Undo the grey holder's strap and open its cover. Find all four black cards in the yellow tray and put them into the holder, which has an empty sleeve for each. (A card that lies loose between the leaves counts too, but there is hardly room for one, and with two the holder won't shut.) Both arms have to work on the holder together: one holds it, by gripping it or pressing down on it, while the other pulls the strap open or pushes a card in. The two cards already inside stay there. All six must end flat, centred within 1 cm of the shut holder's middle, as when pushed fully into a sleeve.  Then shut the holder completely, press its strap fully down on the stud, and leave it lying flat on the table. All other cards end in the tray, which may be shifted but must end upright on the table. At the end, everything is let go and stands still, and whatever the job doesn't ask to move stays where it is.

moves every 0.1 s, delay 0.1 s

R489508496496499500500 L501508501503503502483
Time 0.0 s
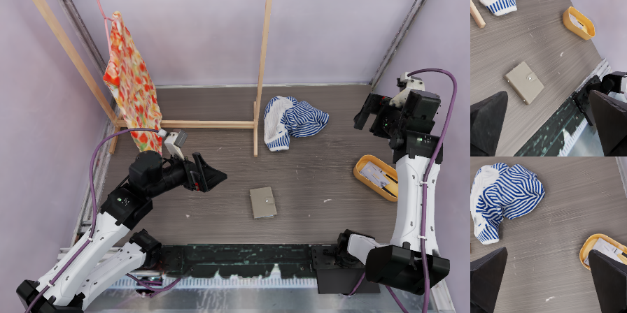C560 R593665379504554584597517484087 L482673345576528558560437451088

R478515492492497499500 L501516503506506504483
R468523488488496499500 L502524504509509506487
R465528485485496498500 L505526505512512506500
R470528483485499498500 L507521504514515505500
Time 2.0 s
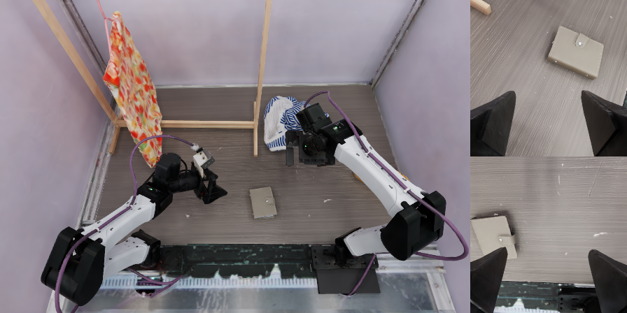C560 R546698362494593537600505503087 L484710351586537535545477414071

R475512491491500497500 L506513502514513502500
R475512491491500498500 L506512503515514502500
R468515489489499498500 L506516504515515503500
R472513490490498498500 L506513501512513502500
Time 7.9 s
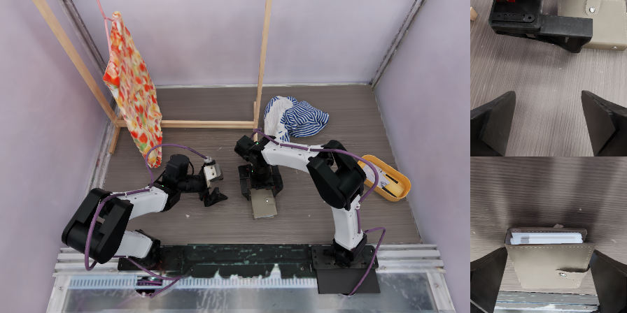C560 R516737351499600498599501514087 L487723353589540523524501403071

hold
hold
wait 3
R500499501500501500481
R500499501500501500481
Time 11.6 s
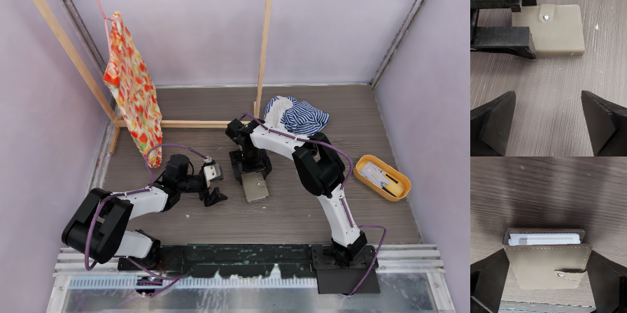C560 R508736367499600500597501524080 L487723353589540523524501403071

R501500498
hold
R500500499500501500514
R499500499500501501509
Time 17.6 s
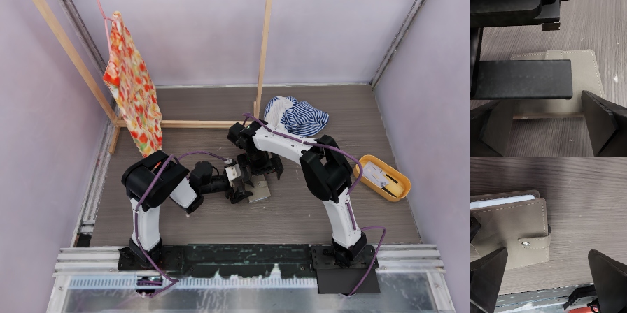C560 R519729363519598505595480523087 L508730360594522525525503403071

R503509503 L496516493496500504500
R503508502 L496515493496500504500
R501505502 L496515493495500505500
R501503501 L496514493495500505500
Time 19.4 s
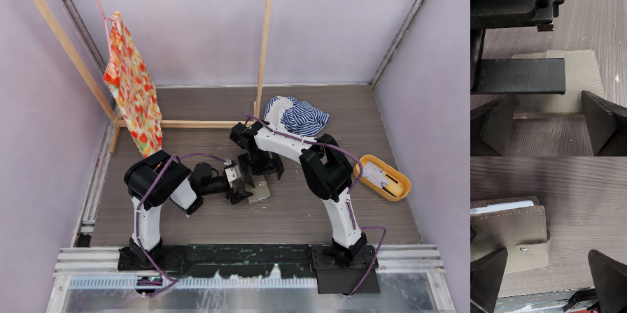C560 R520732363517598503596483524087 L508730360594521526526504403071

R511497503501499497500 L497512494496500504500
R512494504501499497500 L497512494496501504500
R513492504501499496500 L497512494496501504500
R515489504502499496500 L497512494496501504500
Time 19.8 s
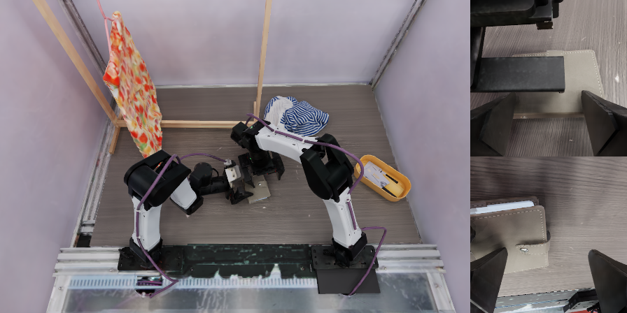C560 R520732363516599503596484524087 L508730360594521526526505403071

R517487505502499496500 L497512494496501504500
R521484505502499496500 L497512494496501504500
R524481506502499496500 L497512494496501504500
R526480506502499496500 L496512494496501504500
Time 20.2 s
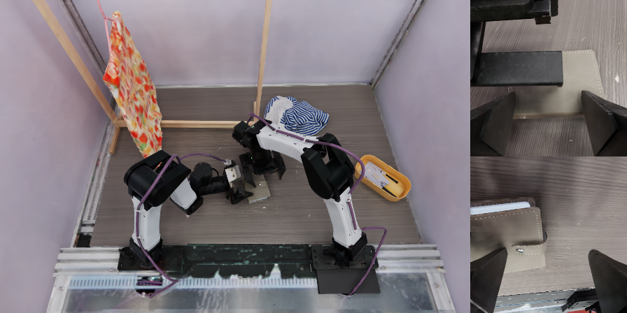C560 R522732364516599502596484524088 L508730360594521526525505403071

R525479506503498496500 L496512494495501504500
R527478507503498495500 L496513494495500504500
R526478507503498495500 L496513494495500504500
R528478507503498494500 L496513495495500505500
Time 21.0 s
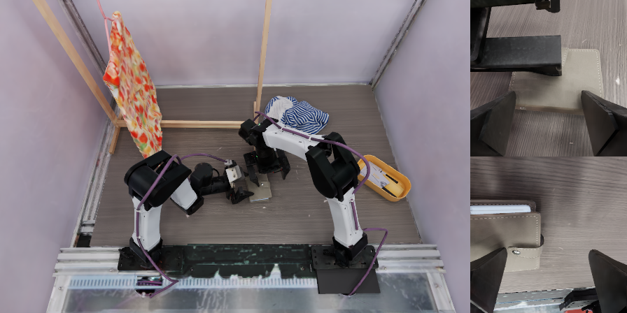C560 R525732364513599500596487523088 L509730360594521527526505404071

R528474509505497493500 L494513494495501504500
R526475509506497493500 L494513494495501504500
R524476509506497493500 L494514494495501504500
R524476509506498493500 L494514494495501504500
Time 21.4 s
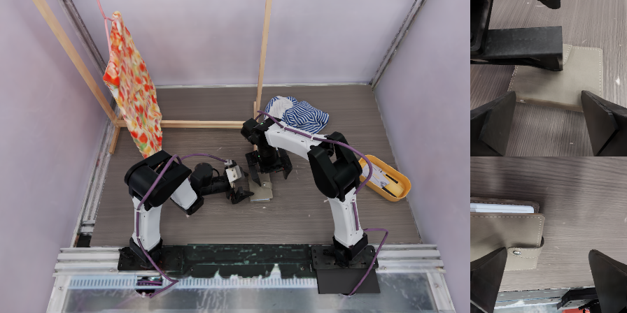C560 R526731364513599499596488524088 L509730360594521527526506404071

R524476509505498492500 L494513494495501504500
R524477508505498492500 L494513494495501504500
R522481508505499492500 L494513494495501504500
R520485507504499492500 L494513494495501504500
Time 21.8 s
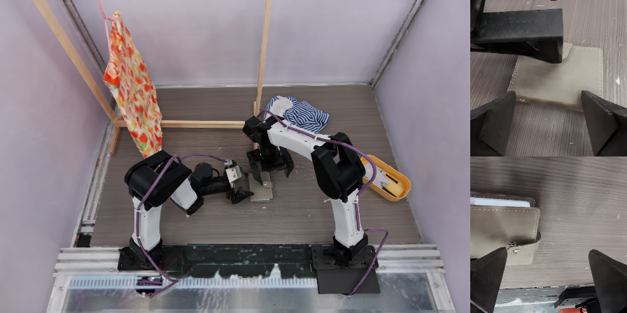C560 R528728365513599501596487524088 L509730360594521527526505404071

R512490505503499494500 L495513494495501504500
R493494500 L495513494495501504500
R483496499502499506500 L495513494495501504500
R480497500502499507500 L494513494495501504500
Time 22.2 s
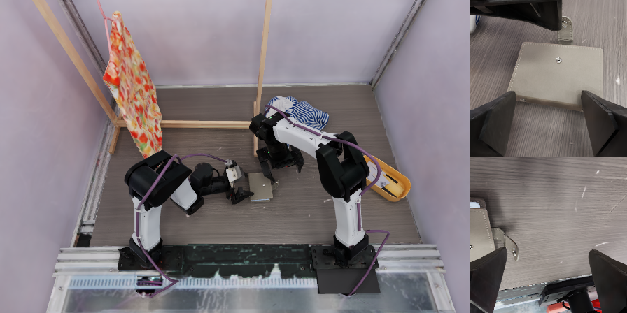C560 R537726367525597503594475524088 L509730360594521527526505404071

R482497501502500507500 L494513494495501504500
R485498502501501507500 L494513494495501504500
R489500502501502506500 L495513494495501504500
R493502501500502504500 L495513494495501504500
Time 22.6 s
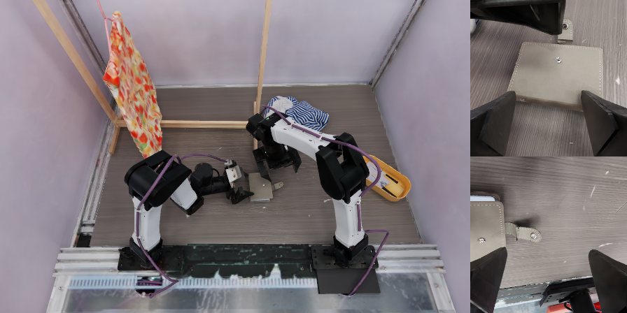C560 R534725367522597504594477526088 L509730360594521527526505404071

R496502501500502502500 L494513494495501504500
R499502500 L495513494495501504500
R500501500 L495513494495501504500
L494513494495501504500
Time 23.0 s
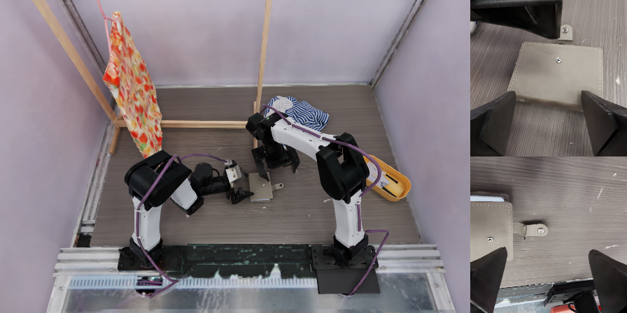C560 R533725367519598504595480525088 L509730360594521527526505404071

L495513494495501504500
L494513494495501504500
L494513494495501504500
L494513494495501504500
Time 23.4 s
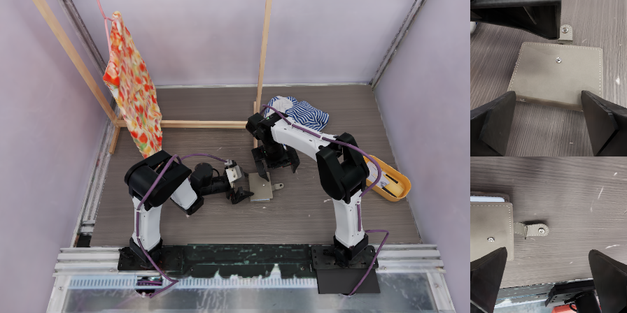C560 R532725367519598504595480524088 L509730360594521527526505404071

L495513494495501504500
L495513494495501504500
L495513494495501504500
R500501499500501504460 L494513494495501504500
R500501497499501509460 L494513494495501504500
R499501492497502515460 L495513494495501504500
R499500488496503520473 L495513494495501504500
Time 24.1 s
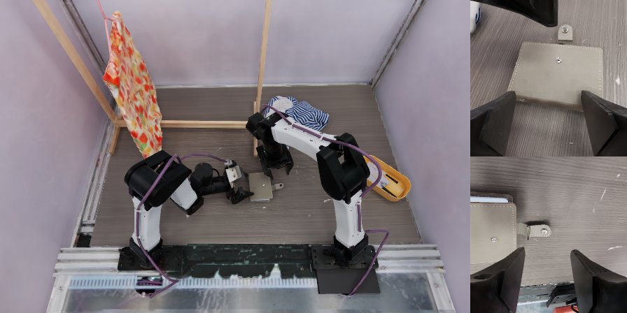C560 R532725367516599504596484524048 L509730360594521527526505404071

R498500486495503524477 L494513494495501504500
R495501486495502527487 L494513494495501504500
R492502485495501529500 L495513494495501504500
R491502485495500530500 L495513494495501504500
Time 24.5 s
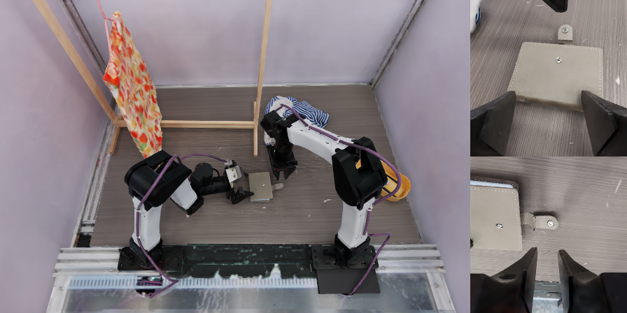C560 R533724363496600500599504516023 L509730360594521527526505404071

R490502486496500530500 L494513494495501504500
R488501486496499531500 L494513494495501504500
R488500487497500532500 L495513494495501504500
R487499486497499532500 L495513494495501504500
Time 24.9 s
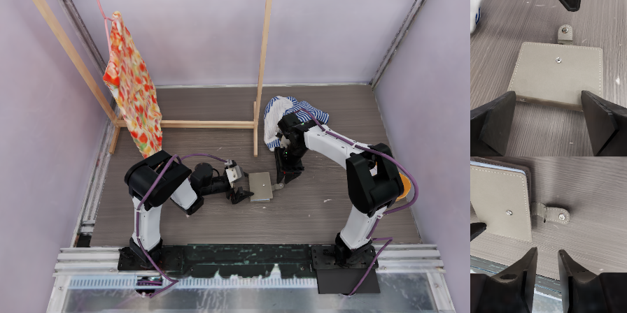C560 R533725360472596497595529510023 L509730360594521527526505404071

R487498487498500532500 L494513494495501504500
R486497487498499532500 L494513494495501504500
R485500488499499530500 L495513494495501504500
R484503489499499528500 L495513494495501504500
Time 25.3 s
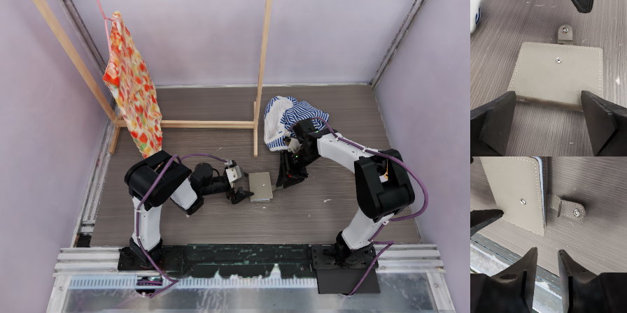C560 R533725357451587496587549504023 L509730360594521527526505404071

R483508491501498522500 L494513494495501504500
R483509494501497517500 L494513494495501504500
R486508497502498513500 L494513494495501504500
R488510497501498510500 L495513494495501504500
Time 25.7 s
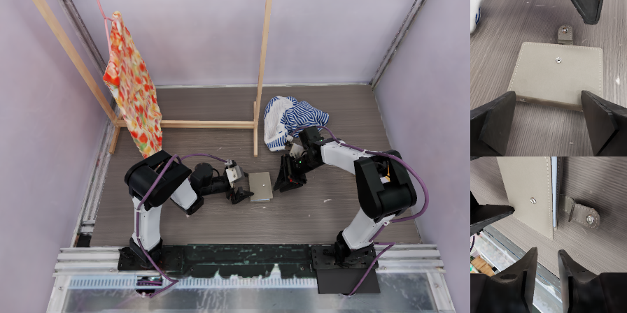C560 R530727355435576496576565503023 L509730360594521527526505404071

R491513494498498507500 L495513494495501504500
R492515492497498505500 L495513494495501504500
R493515492496498505500 L494513494495501504500
R494515491497498504500 L494513494495501504500
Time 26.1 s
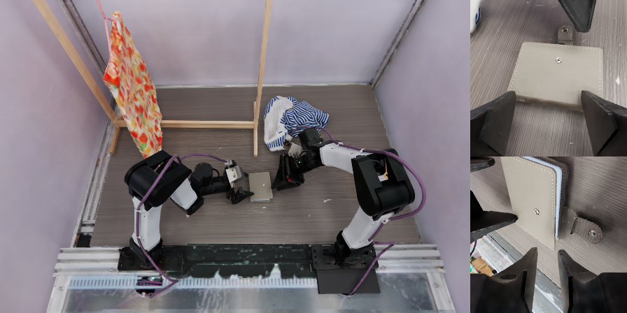C560 R528729356432574498573568504023 L509730360594521526526505404071

R494515490497498504500 L494513494495501504500
R494513489496498504500 L494513494495501504500
R495510489496498504500 L495513494495501504500
R496508489496498504500 L495513494495501504500
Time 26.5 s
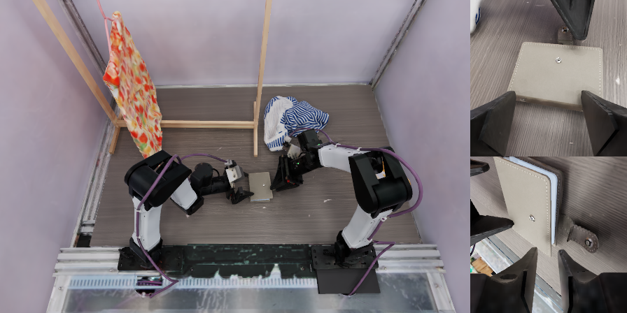C560 R528732357432573499573568504023 L509730360594521526526505404071

R496507489496498504500 L494513494495501504500
R496507488496498504500 L494513494495501504500
R496507488496498504500 L494513494495501504500
R497506488496498503500 L495513494495501504500
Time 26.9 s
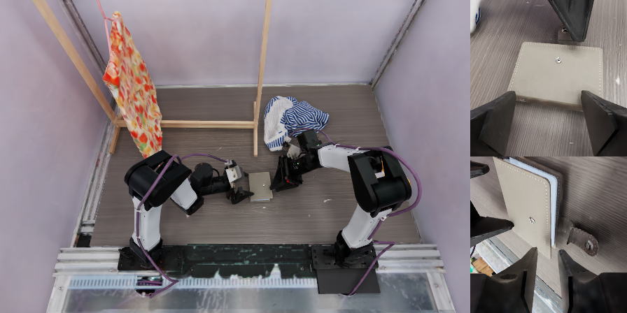C560 R527732357431573499573569504023 L509730360594521526526505404071

R498503493498498502500 L494513494495501504500
R498500498 L494513494495501504500
L494513494495501504500
L494513494495501504500
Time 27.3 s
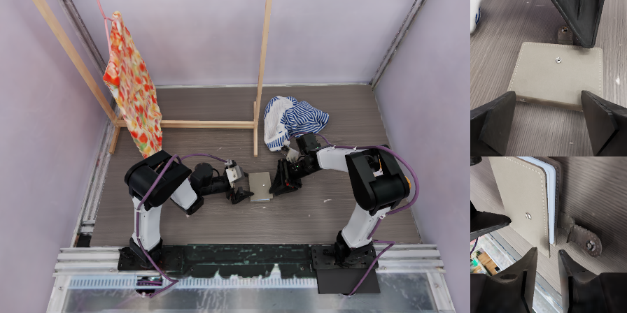C560 R527734354429571495571571503023 L509730360594521526526505404071

L495513494495501504500
L495513494495501504500
L494513494495501504500
R499500500 L495507495495501504500
R496500499 L496501496495501504500
R494500499 L493496497495501504500
R493500500 L490490497495501504500
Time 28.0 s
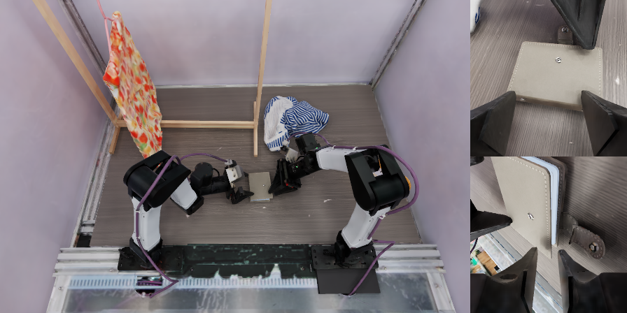C560 R526733354429570495570571503023 L509730360594521526526505404071

R495500502 L480487498497501503500
R498500503 L470483500
R499499504 L461484500
R500498504 L460477505506502495500
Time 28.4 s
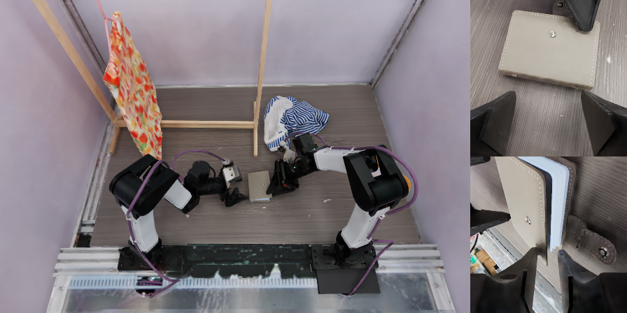C560 R524733353429570494570571505023 L501734356591534524527496404071

R499497503 L471465511511503491500
R499495503 L470466510513504491500
R498492503 L469467510513505491500
R499492504 L475467510514505491500
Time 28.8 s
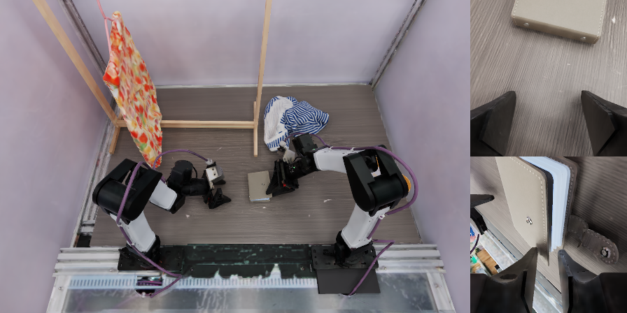C560 R524733353429570494570571504023 L487735355590537524529491405071

R497487504 L476468511515505491500
R494483505 L478468510516506492500
R488475505 L486468511516506493500
R483466507502502499500 L494468513516505493500
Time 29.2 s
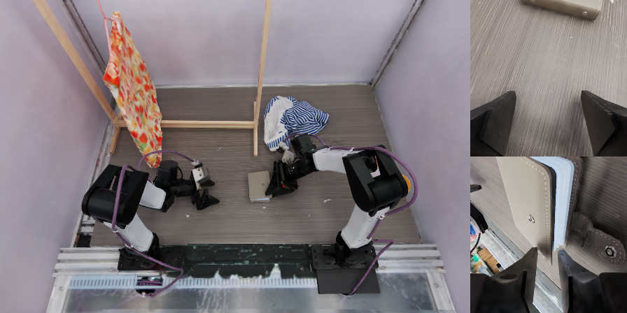C560 R523733352429570492570571503023 L477734355590536524530489405071

R477461508503503499500 L503469513516505493500
R473459508503503499500 L506470514516505493500
R468464506502504499500 L506470517517504493500
R465469506501504498500 L505470517517504494500
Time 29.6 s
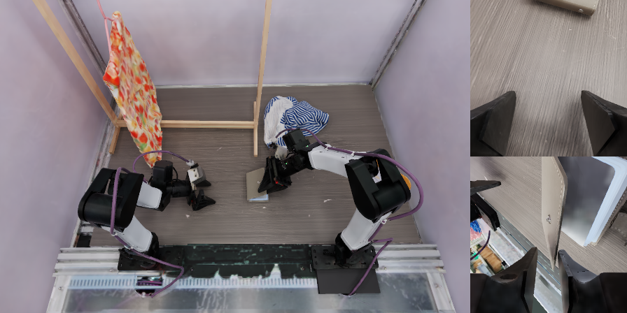C560 R516725351429569492569572505023 L475734354591535523529489405071

R462480506501505497500 L505471518516503494500
R460487507502506496500 L504474519515501495500
R462500509502506491500 L503481517512500497500
R463510512503507487500 L501488514509499498500
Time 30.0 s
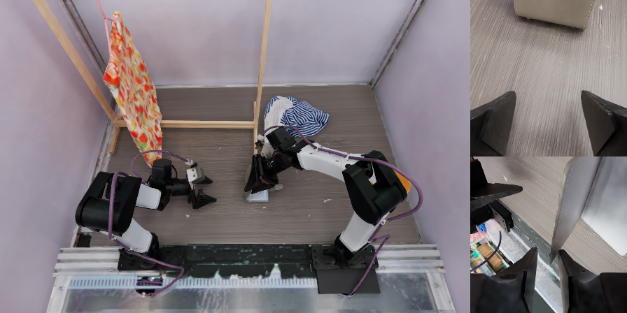C560 R503719349430570490570571506023 L477729354593529522524495403071

R468516515504507481500 L500492511506499499500
R474518515505507477500 L500495507504499500500
R482518514505507473500 L500498504
R489519512505507470500
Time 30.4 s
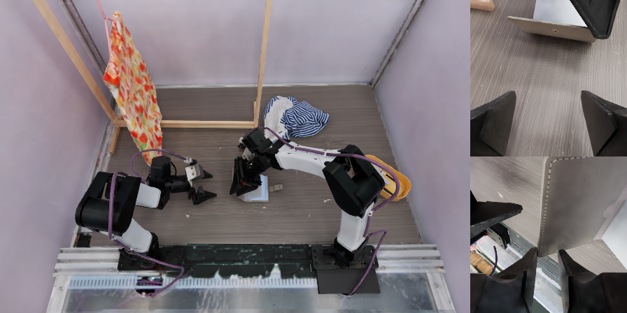C560 R491724349440580491580560507023 L477726357593526524524502403071

R496521510505507468500
R501521508504506467500 L499502500
R505521508504506469500 L499502500
R509519507504506471500 L499502500
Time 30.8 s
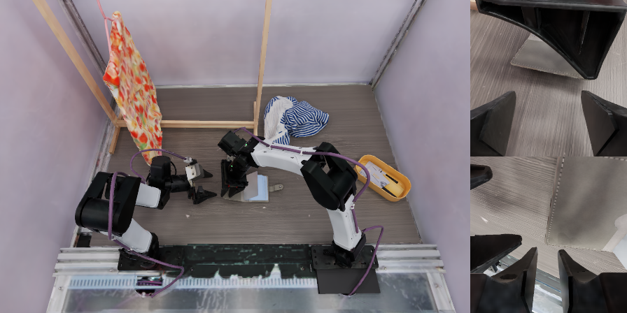C560 R484730350461592493592539509023 L477726358593526524524502403071

R513515507504506476500 L499502500
R514511507504505481500 L499502500
R516497509504504486500 L499502500
R517485511504504490500 L499503499
